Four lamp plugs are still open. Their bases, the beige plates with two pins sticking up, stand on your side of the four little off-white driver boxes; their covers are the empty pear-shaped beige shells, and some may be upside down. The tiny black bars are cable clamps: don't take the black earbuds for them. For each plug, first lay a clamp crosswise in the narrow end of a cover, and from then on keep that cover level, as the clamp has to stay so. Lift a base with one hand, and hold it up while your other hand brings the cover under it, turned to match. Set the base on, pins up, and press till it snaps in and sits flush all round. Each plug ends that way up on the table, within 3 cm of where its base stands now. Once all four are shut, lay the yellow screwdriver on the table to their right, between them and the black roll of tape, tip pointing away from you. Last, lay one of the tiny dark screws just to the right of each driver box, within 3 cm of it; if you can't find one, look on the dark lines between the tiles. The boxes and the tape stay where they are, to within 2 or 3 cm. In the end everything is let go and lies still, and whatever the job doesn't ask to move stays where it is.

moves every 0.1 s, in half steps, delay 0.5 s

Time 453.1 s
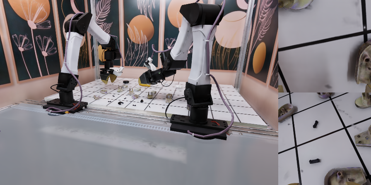C516 R501549469421547539553521582030 L455561514495600496452495412054

R505532468510428427500 L502500523504494499500
R506528466505424431500 L500504517
R506528466502422431500 L500500517504496499500
R509526466498420435500 L501496518506494497500
R510524465495418435500 L501494518506494497500
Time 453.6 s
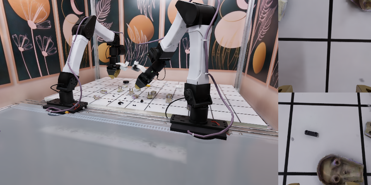C516 R497555468439575526527489596030 L460556526497600499470498405040

R513524465491416436500 L501494518506494497500
R515522463487416438500 L501494518506494497500
R510520465485416442500 L501494518506496497500
R508520468484418443500 L503494517506496497500
R498518477488428453500 L505494514506498497500
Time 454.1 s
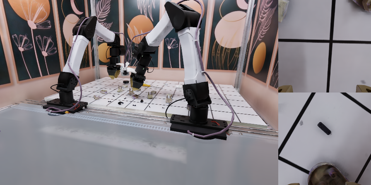C516 R492558469464592513473476593030 L460557526496600498471497404040

R489516486491438462500 L505496511
R496514490492462477500 L504498507
R503512494494482491500 L501500504
R519508488492494494500
R520506486490498496500
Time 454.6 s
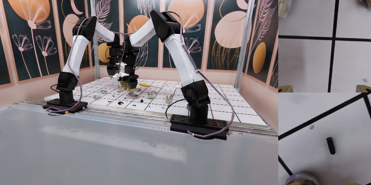C516 R485562471491599505425490565030 L460556527497600499472498404040

R519506485490500496500
R519506485490502496500
R519506485490502496500
R519506485490504496500
R516506485492502494500
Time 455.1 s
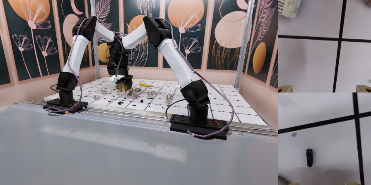C516 R480563473497600506412494548030 L461556528498600500472500404040

R516506485492502494500
R517506486492502494500
R514506489493502496500
R509504492494502497500
R503502494
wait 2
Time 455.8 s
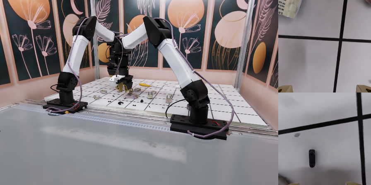C516 R481564472498600505412496547030 L461556529498600501472500404040

hold
hold
R497502500
R497500500
hold
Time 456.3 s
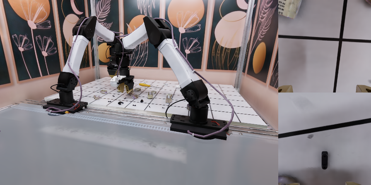C516 R483564471500600502412499547030 L461556529498600501472500404040

R496520504501504504500
R494538508503508506500
R496548507504508504500
R493546513506508506500
R488528517506504506500
R484514518506500506500
R483504520507498504500
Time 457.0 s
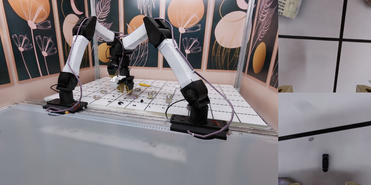C516 R483565470500600501412500548030 L461556529498600501472500404040

R484498521508498506500
R484498521508500506500
R486498520508500506500
R486498520508500506500
R486498517508498506500
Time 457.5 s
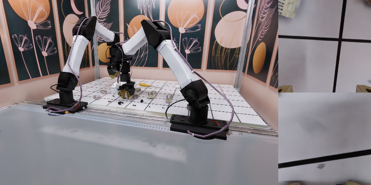C516 R484572468502600498413502549030 L461556528498600500472500404040

R487498515507500504500
R491498511
R496496507
R500496503
hold
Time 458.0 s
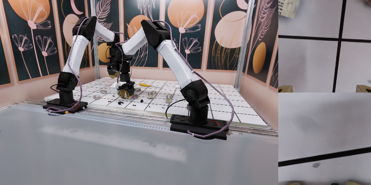C516 R484572469501600499413502550030 L460556528498600500472500404040

hold
hold
hold
hold
hold
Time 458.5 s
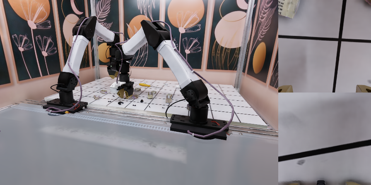C516 R482572471499600501413498550030 L460556528498600500472500404040

hold
R501498499500500500469
R500498500500498500469
R501498499500500500489
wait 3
R506446497501502501496
R513392496503506503496
R521386507506534506496
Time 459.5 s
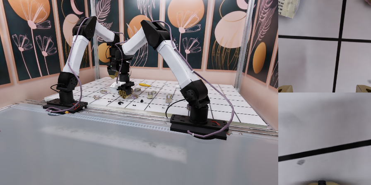C516 R482572471499600501413498550004 L460556528498600500472500404040

R532394519506562509496
R544426516501586507496
R547454511494598503496
R541462505494602503496
R535458505496604504496
R538462505496604504496
R542464503496606504496
R548470501496606501496
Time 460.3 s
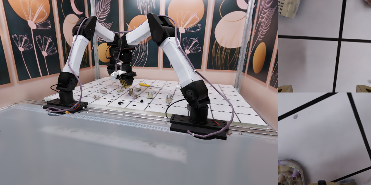C516 R485558475495600506430492571004 L460556528498600500472500404040

R551476495494604500496
R550480499496592501496
R547484502497580503496
R530514502496554499496
R511542500493532496496
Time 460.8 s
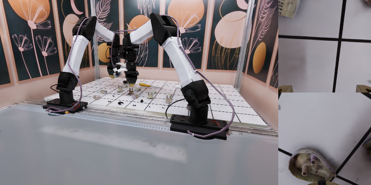C516 R491557477498600505483495598004 L460556528498600500472500404040

R501538496494516497496
R499536496494508497496
R500530497497504497496
R500524497
R501524499
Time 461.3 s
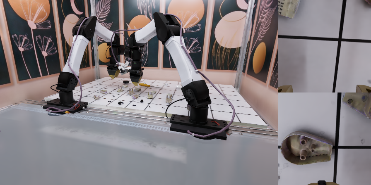C516 R498556479499600504529497596004 L460556528498600500472500404040

R501522499
R501518499
R500514500
R500506500
hold
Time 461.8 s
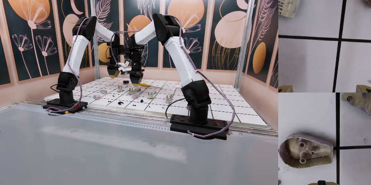C516 R498558479500600502534498594004 L460556528498600500472500404040

hold
hold
R494514506503498503496
R489530511506494506496
R491540508504494504496
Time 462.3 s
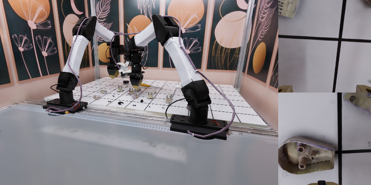C516 R498561478501600501535498593004 L460556528498600500472500404040

R494542506503494503496
R497530503500496500496
R500518500497498500496
R499508501
hold
R497498503
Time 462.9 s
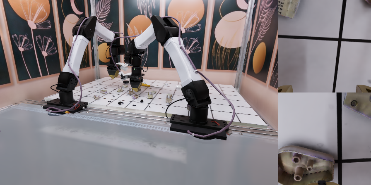C516 R498565479500600502536498593004 L460556528498600500472500404040

R497496503
R497496503
R497496503
R497496503
R497496503
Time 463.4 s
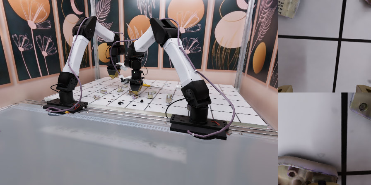C516 R499569478501600501535499594004 L460556528498600500472500404040

R497496503
R497496503
R499496501
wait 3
R501498499500500500514
R501498499500500500505
hold
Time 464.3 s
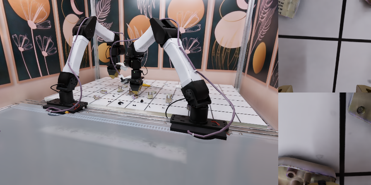C516 R498569479501600502534498594004 L460556528498600500472500404040

hold
hold
hold
hold
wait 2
R490446501507500507500
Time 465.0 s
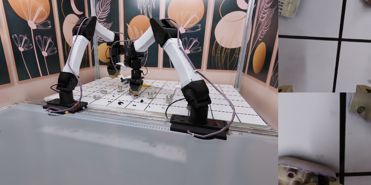C516 R498569479501600502534498594008 L460556528498600500472500404040

R482396504515500513500
R473400518525496531500
R464414529535494547500
R469440522534492558500
R474462519534492561500
R478460521536490566540 L520482483507504496500
R476444521540488570540 L542466465516510490500
R477436517543488573540 L553468443516524490500
R481436510541486571528 L566472433514534489500
R490450501536488563519 L566492433511532492500
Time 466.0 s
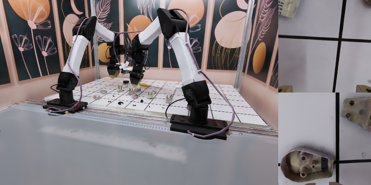C516 R497558478484598513533493594008 L460556528498600500472500404040

R499460496527490554505 L560508433507524493500
R504502490509496533500 L539532454499516499500
R510540487493500513500 L522546476491508506500
R500532494494500506500 L511536497494500503500
R496522499497500506500 L510532502
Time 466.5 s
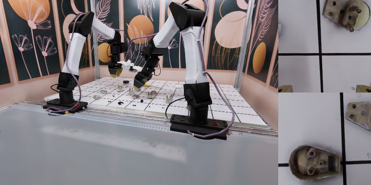C516 R500558475453585524534492594073 L466553518500600504462504407040

R494506503501500507500 L510522502
R493498507503500509500 L510518502
R493496507503500509500 L510518502
R493496507503500509500 L508518500
R494498506503500509500 L507516502
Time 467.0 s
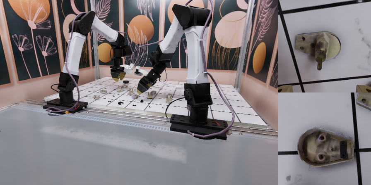C516 R503563471445580523535497594075 L470557509498600501454500411040

R496500501 L506512500
L504506499
hold
hold
hold
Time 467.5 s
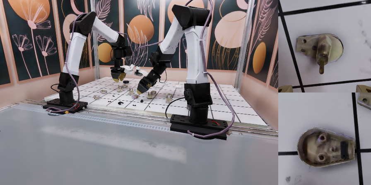C516 R503563471444579523535497594075 L471559510498600501454500411040

hold
hold
R486502520503506500500 L507520504503510497500
R470500538508512500500 L513538513506520494500
R457504539508512500500 L511548511504524496500
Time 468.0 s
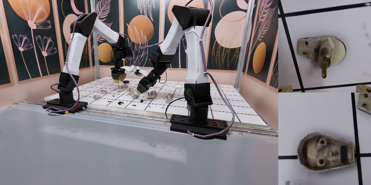C516 R502563472442578524534497594075 L471560510498600501455500411040

R449500539510510499500 L510548510503528497500
R453494537511508500500 L510542507503526497500
R463494536513506499500 L507540504503526497500
R480506525510504499500 L504530501501518499500
R488518517509502497500 L503520500500512500500
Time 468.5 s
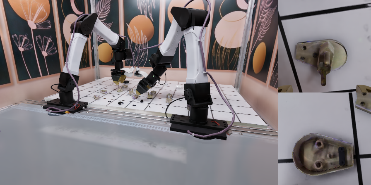C516 R501565473442578524538499593075 L471564510498600501452500412040

R496518513507502496500 L504506501500508500500
R498518507503500494500 L503500500500506500500
R499510504503500494500 L503498500500506500500
R500506506503500494500 L503498500500506500500
R498500507506500494500 L503498500500506500500
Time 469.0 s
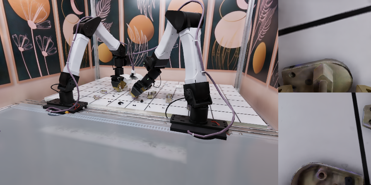C516 R495569475442577525540500592075 L471572510498600501443499418040

R498500507506500494500 L503498500500506500500
R498500507506500494500
R498500507506500494500
R497498506504500496500
R497498506
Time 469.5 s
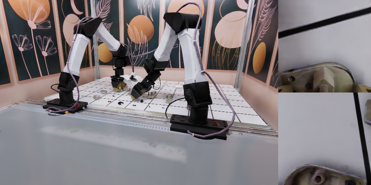C516 R495571475442577525540500592075 L471573510498600501442499418040

R499498504
R499496504
R499496504
R497496503
R497496503
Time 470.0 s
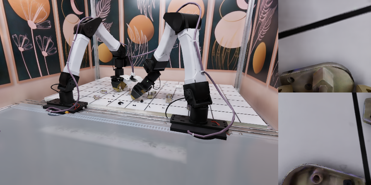C516 R495572475443578526540499592075 L471573510498600501441499420040

R497496503501500501460 L501498501500500500460
R499496501500500500460 L501498501500500500460
R499498501500500500460 L500498500500500500484
R499498501500500500460 L499498499500500500488
R500500500500500500460 L499498499500500500488
